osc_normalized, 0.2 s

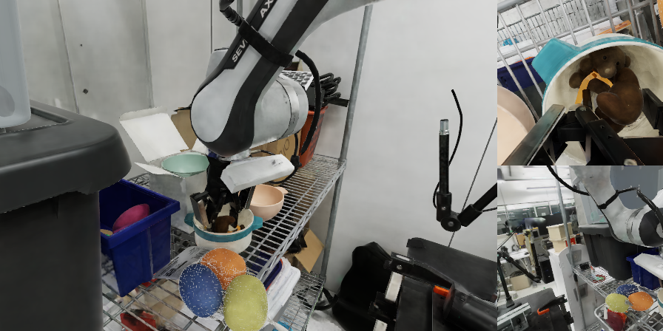R 679 -57 36, 7 -1 -100, 26 97 1, 53. Camera 363 328 371, 52 -78 -37, -82 -57 4

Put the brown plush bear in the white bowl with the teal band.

[0.001, -0.001, 0.017, 0.000, 0.000, 0.000, -0.26]
